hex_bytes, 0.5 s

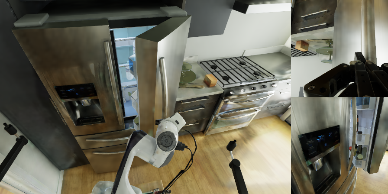R 126 680 535, 16 62 77, -98 3 18, 0. Camera 1097, 0 68 73, 100 0 0

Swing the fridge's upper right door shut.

793AF889075A80D793FF1
